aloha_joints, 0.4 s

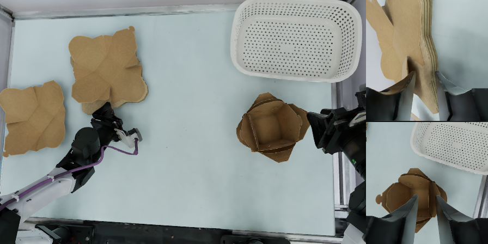R joints -30 86 90 -49 -42 -21, 371 -397 303, 79 32 -52, 26 -95 -18, 27. L joints -27 108 39 35 -7 75, 417 160 32, 79 -26 -55, -57 -1 -82, 30. Camera 295 -193 872, 10 13 -99, 2 -99 -13
[-0.463, 1.891, 0.682, 0.613, -0.127, 1.308, 0.35, -0.524, 1.509, 1.578, -0.847, -0.734, -0.366, 0.31]

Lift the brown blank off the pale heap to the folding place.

[-0.399, 1.865, 0.649, 0.729, -0.077, 1.422, 0.33, -0.524, 1.509, 1.578, -0.847, -0.734, -0.366, 0.31]
